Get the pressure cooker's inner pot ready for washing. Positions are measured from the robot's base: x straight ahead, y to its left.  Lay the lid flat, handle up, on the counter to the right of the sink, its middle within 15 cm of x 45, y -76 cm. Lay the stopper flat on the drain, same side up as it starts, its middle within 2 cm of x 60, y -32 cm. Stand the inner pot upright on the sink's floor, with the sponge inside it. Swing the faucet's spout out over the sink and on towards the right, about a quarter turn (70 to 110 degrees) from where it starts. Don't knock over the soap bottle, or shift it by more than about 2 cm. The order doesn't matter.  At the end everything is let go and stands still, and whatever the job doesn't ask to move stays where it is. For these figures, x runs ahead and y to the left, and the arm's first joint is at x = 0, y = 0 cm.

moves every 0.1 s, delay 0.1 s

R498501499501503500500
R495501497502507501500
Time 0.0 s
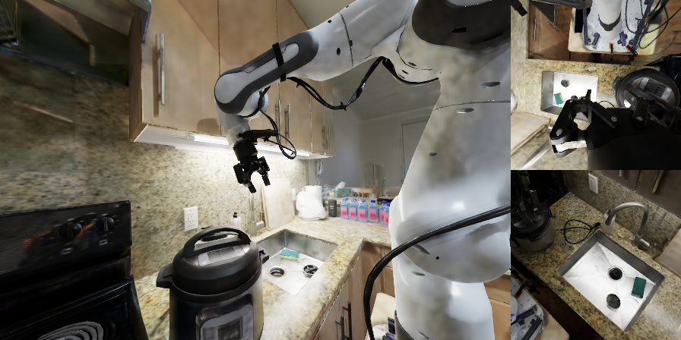C499 R509518377536593500439524424075e585446312

R490503494505515501500
R485504490507521502500
R479506486509528503500
R475507485511532504500
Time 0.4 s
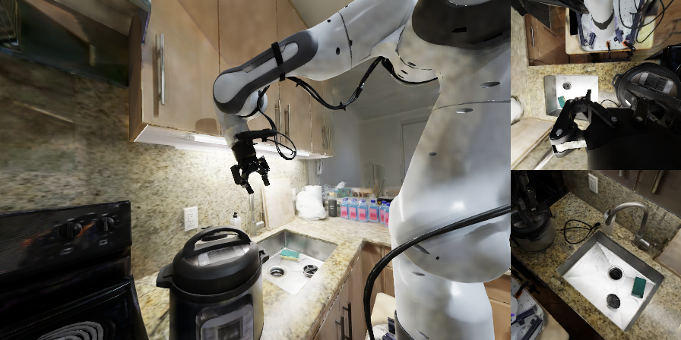C499 R507518375535594501430527434075e584446312

R474508485512536505494
R474508485512537505494
R475508485512538505494
R475508485512539504500
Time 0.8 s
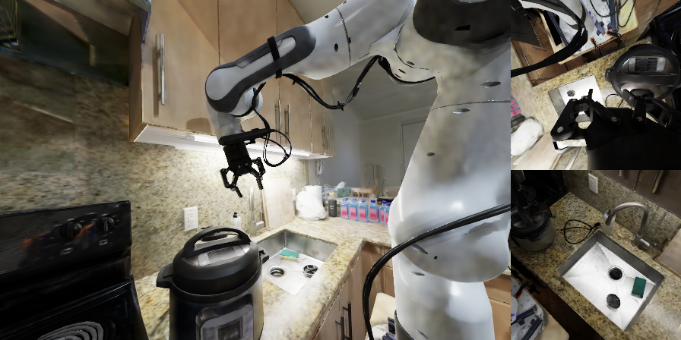C499 R500520371531595501411530465068e583446311

R475509485512539504500
R475509485512539504500
R475509485512539505500
R475508485512539505500
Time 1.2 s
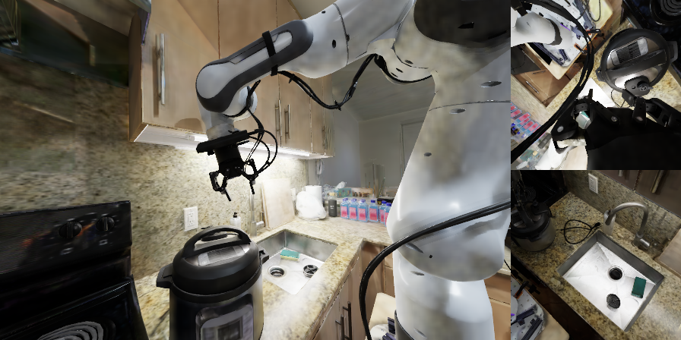C499 R493523366528596503404528504067e581446311

R475508485512539505494
R475508484512539505494
R475508484512539505494
R475508485512539505500
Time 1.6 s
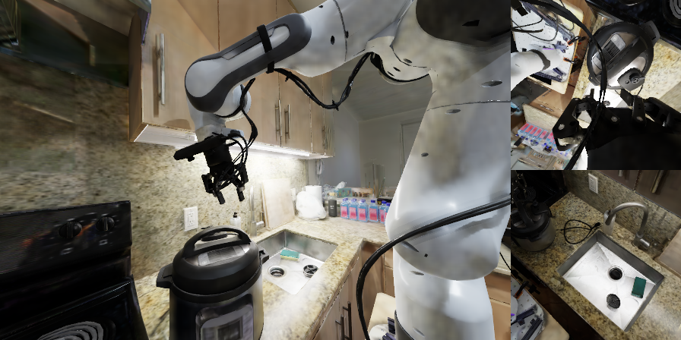C499 R486525361525597506412520543061e579446310

R474508485511539505500
R474507486511539505500
R476505489510535504500
R477503491509531503500
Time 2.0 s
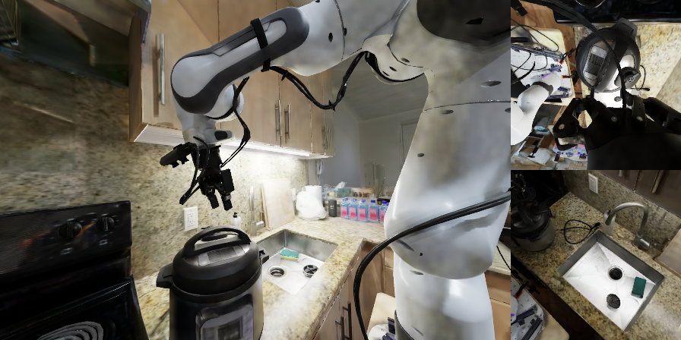C499 R479528355523597509434509574060e576447309

R481501496507524502500
R484499499506518502500
R489498502504511501500
R492497504503507501500
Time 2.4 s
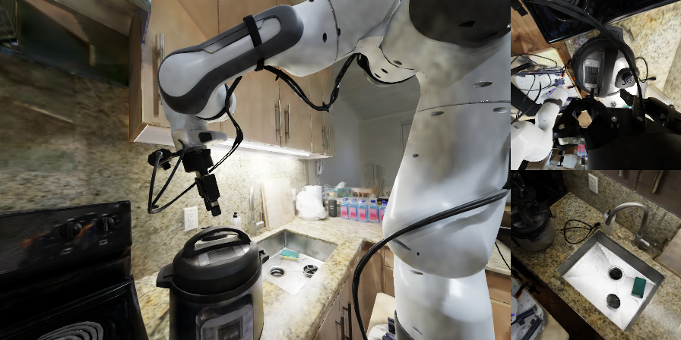C499 R475529352523597510452502588060e574447310

R494497505502504501500
R495497505
R496497505
R496497504
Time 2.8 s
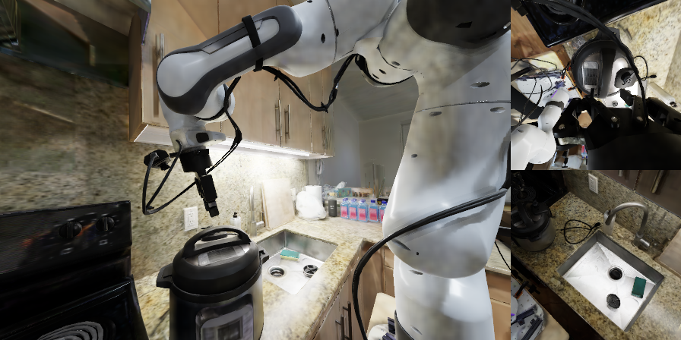C499 R474529352523597511456501590060e573447311

R496497503
R497498502
R498499501
hold
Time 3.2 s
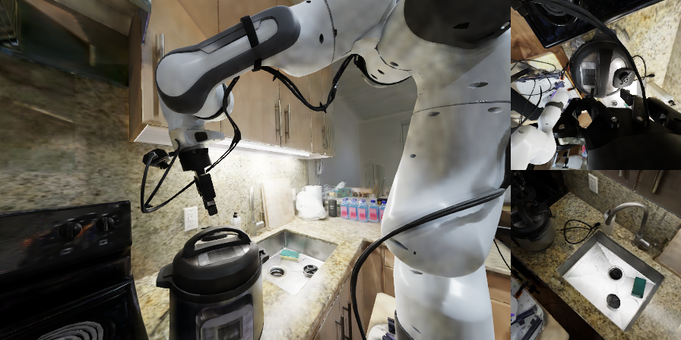C499 R473528353522597511457499590060e573447311

hold
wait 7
R503508500500501499500
R505516500
R508529500500503499500
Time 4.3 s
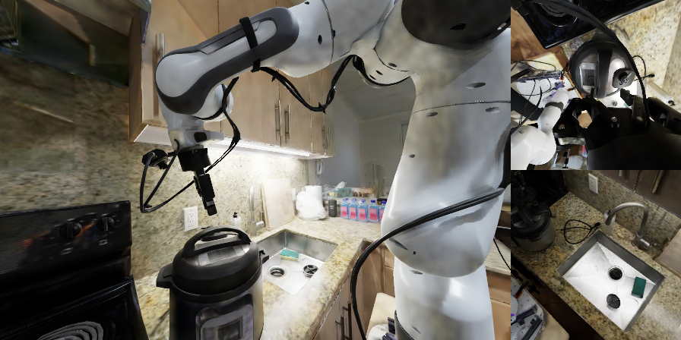C499 R473529353523597511457500590060e572447312

R510540501500504500500
R510542502500504501500
R509539502500504501500
R508532502
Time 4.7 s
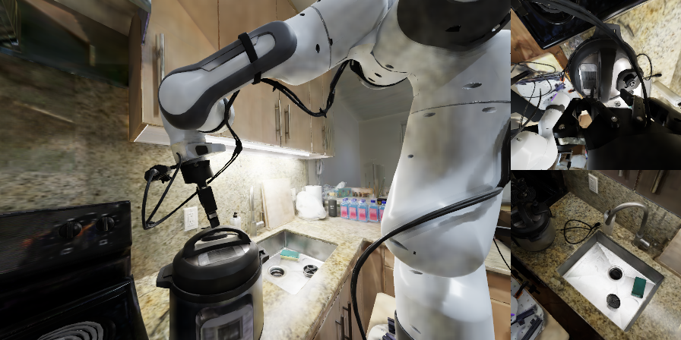C499 R475539353525596509460501592060e571447313

R506526502
R504518501
R503512501
R502507501501500502460
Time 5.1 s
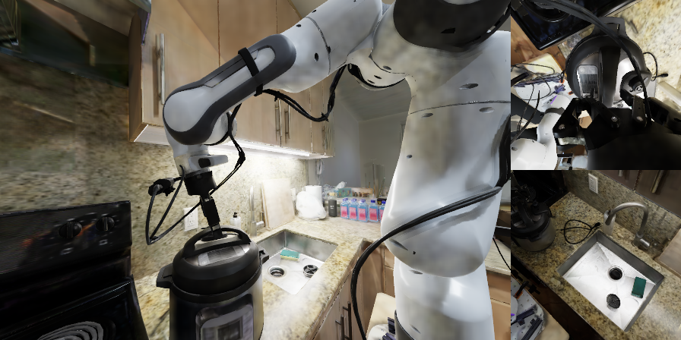C499 R477544353525596509462502592060e571447313

R501505501501500502460
R502503500501500501460
R503501500501500501460
R503499500501500501460
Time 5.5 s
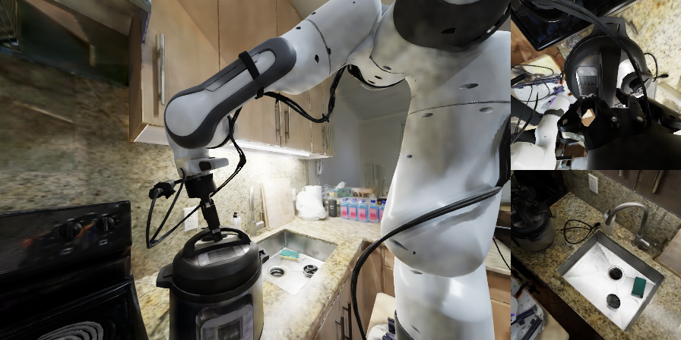C499 R476546354524597509462501592036e571447313

R502498500501500501468
R502498500500497500473
R502498500500493500473
R502498500500486500473
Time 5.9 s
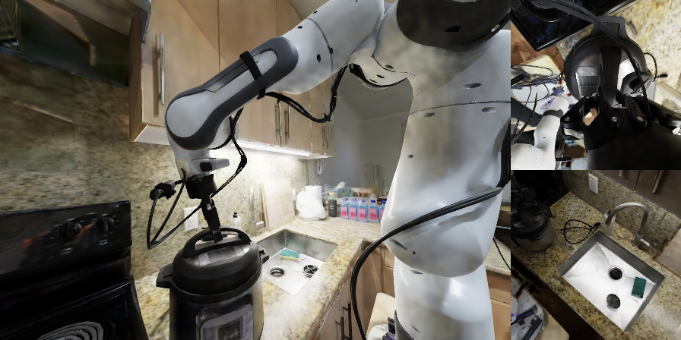C499 R477546354523597510461500592028e572447312

R501498500500479500490
R501498500500472500490
R501498500500467500490
R501498500501465499490
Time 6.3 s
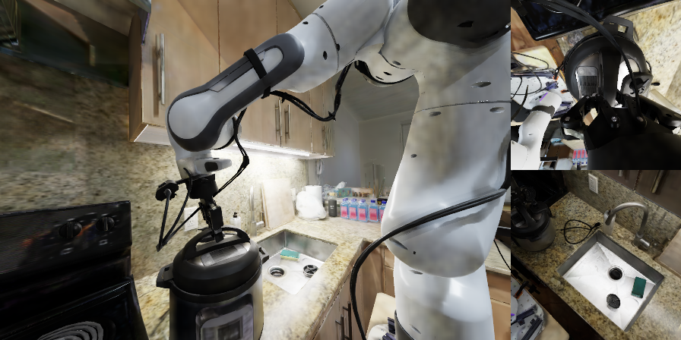C499 R477546354521597514445500583028e573447310

R501498501501464499490
R501498501501467499490
R501498502500469499490
R501498502500475500490
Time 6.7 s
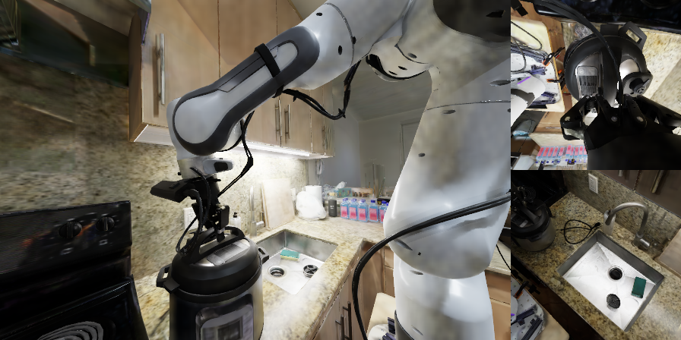C499 R476546354515597520421500562028e577447306

R501498501500481500490
R501498501500487500490
R500498501500491499490
R500494502500493499490
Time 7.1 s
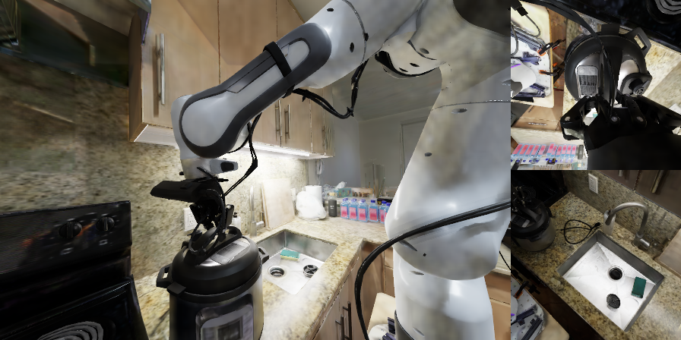C499 R477546354512597523413499549027e580447305

R500490502500494499490
R500479502500494499490
R500469502500494499490
R500455502500495499490
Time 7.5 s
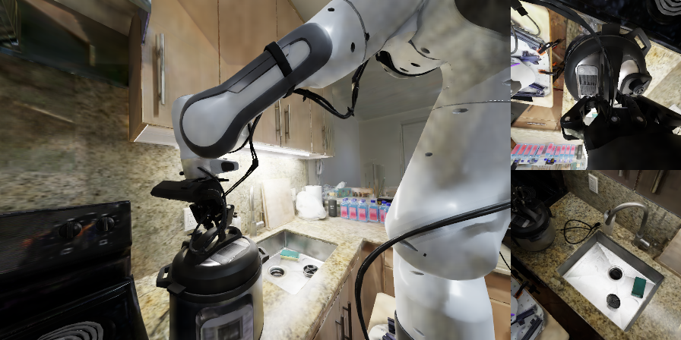C499 R477546354511597523412499548027e580447304

R500442501500495499490
R499441499499495499490
R498445498499496499490
R497459496498497499490
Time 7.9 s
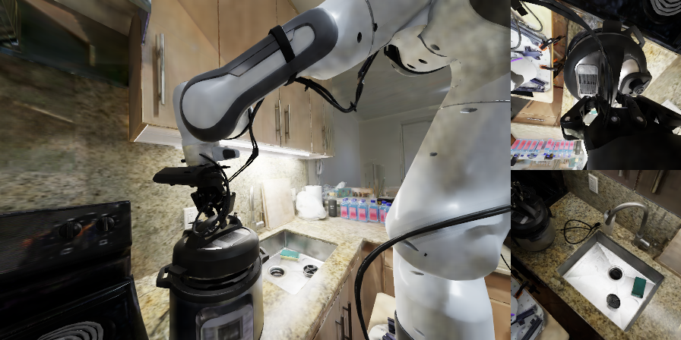C499 R477537355511596524411498546027e582447303

R497472495497498499490
R497480495497498499490
R497483495497498499490
R496483496497498499490
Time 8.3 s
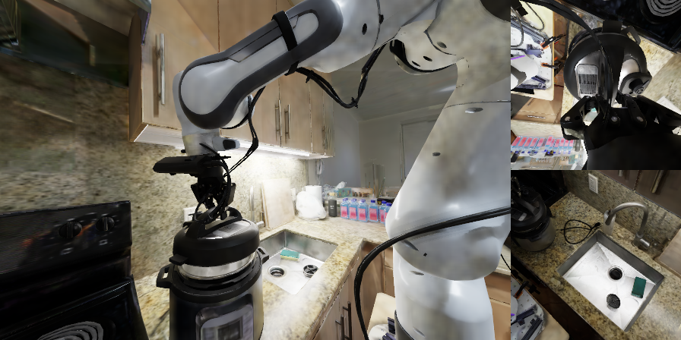C499 R478532355511596525411498546027e584448301

R496483496497498499490
R496485496497498500490
R495489497
R496495498
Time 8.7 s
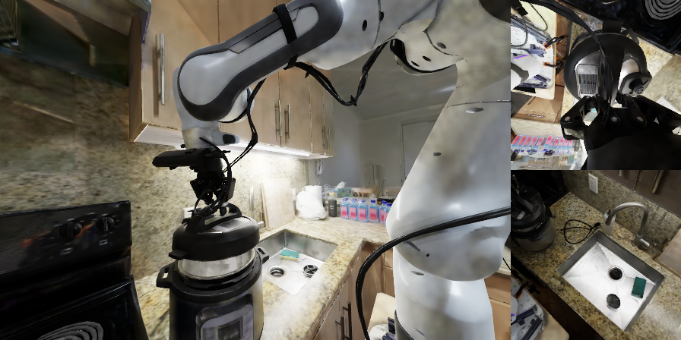C499 R477529354511596524411499545027e584448302

R498500500
R499503500
R499504501
R499502501
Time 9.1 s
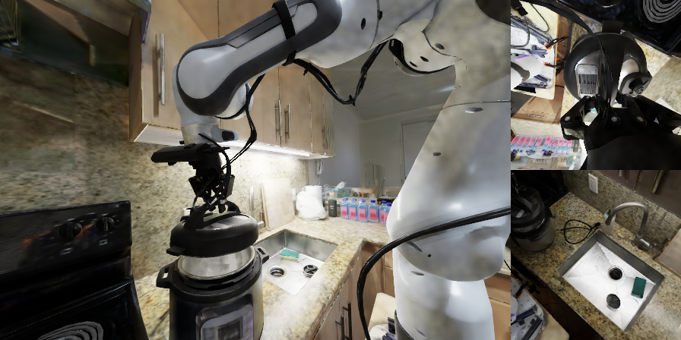C499 R477528354511597523410500544027e584448303

R499501501
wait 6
R506500507
R512500513
R525500526
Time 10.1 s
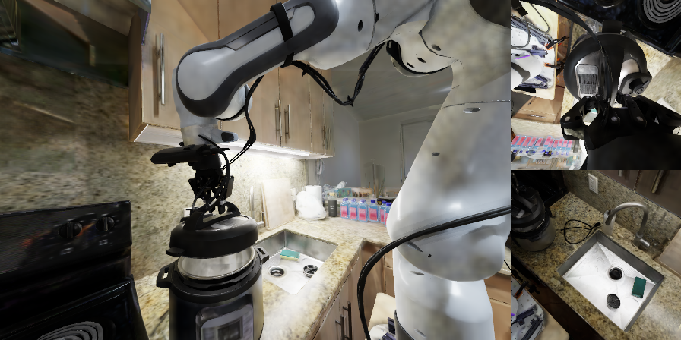C499 R477528355511597522410500544027e584447303

R537500537501498500490
R551501550502497500490
R560502559502497500490
R566503565503497501490
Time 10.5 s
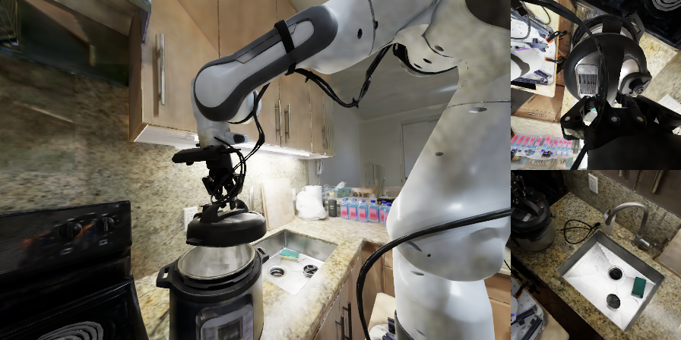C499 R485527365512597520410502544027e586448303

R568504567504497501490
R568506566505496501490
R568508563505496500490
R567511561504496500490
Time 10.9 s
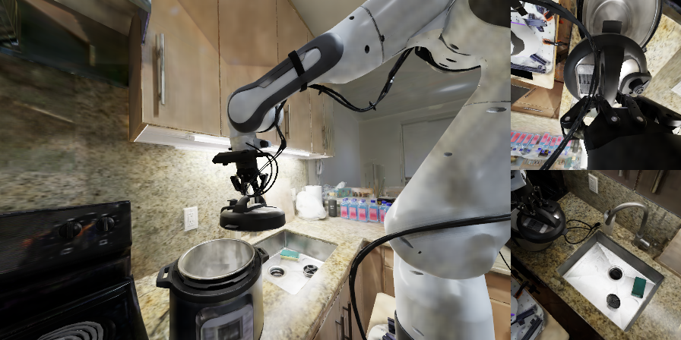C499 R503527386511597520410501543027e591448301

R566514560504496500490
R565516560504496500490
R565518560504496499490
R564520559503496499490
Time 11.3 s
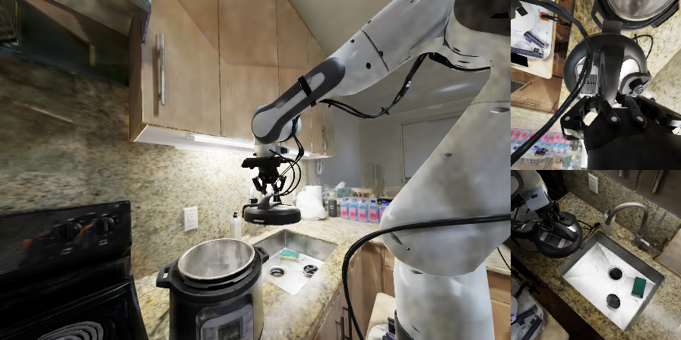C499 R522530405510597521409500541027e593449301

R562522559503495499490
R560525560503495499490
R559526560503495498490
R558527560502496498490
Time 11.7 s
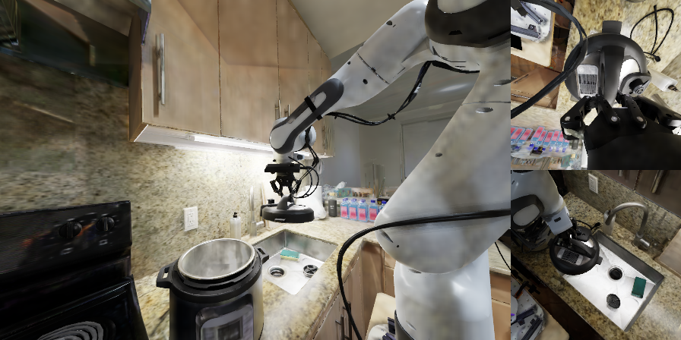C499 R541535423508597522408499539027e592448305

R558527560502496498490
R557525563502495498490
R557523565502495497490
R557523567502495497490
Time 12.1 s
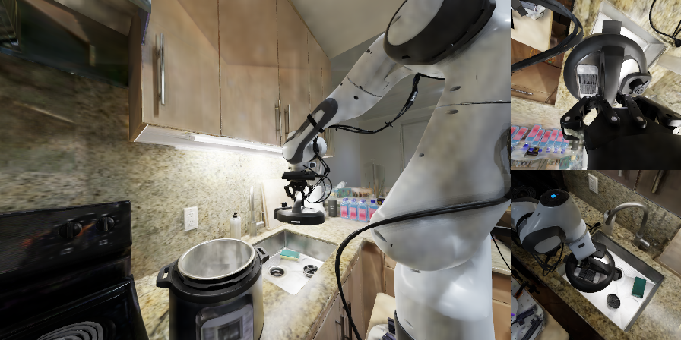C499 R559543439507597523407498537027e589446315

R556523567501496498490
R555524567501496499490
R555524568501496499490
R555525569501496499490
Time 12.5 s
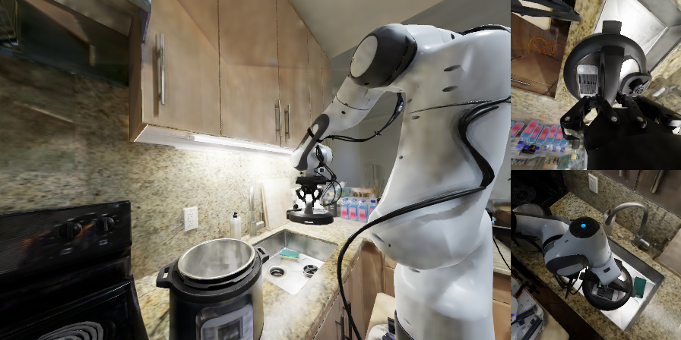C499 R578549457508597523406499534027e585447330

R555525570501496499490
R556526571501496498490
R557526571501496498490
R558527572501496498490
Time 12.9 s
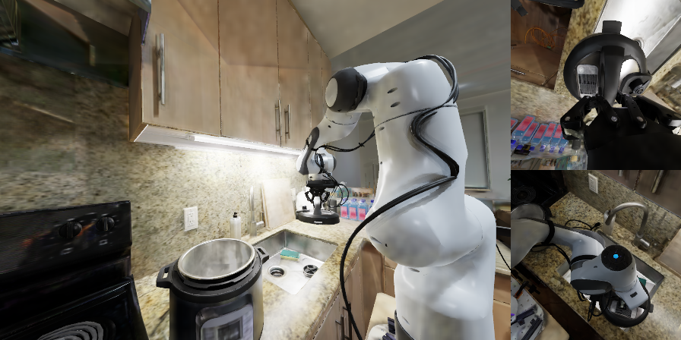C499 R595555475507597523405499532027e580451348

R559528572501497498490
R560528571500497499490
R558529570499497500490
R557530569499496501490
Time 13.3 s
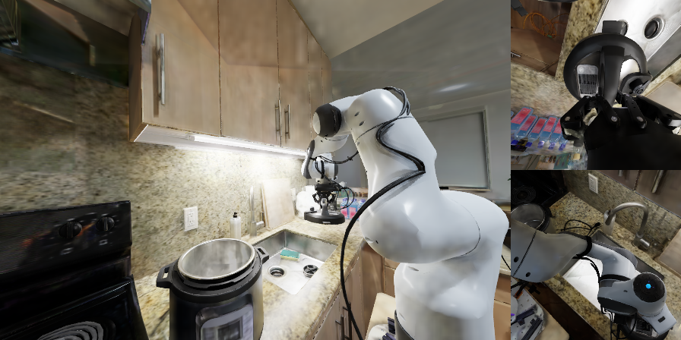C499 R613562493508596525404500530027e579462367

R557531570499496501490
R552534564499497501490
R546537558
R534544546
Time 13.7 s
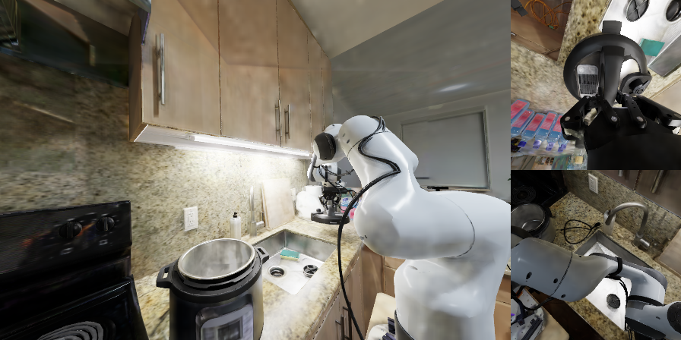C499 R630569510508597524404502527027e586478384

R523549536
R512551524
R505551515
R502541509
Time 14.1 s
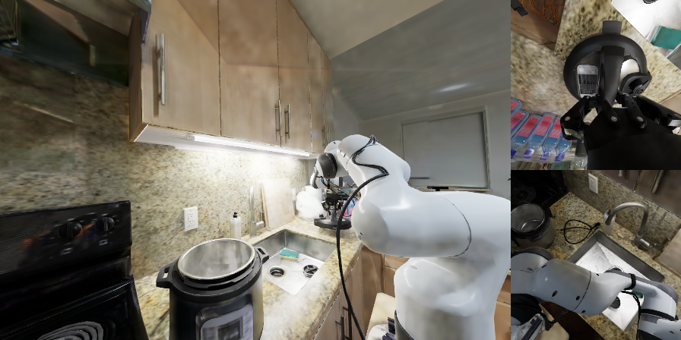C499 R637582519509597523403502526027e591493393

R501530507502499502490
R503521506503500502490
R503517505503500502490
R504513504503500502490
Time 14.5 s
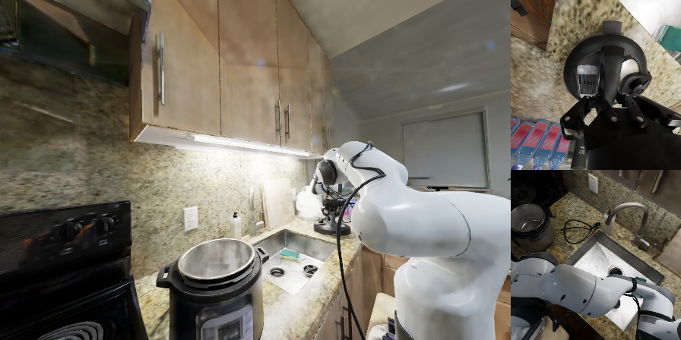C499 R636590520508597522403503525027e592499395

R504512503502500502490
R503511502502501502528
R503510502502501502528
R503510501502501502528
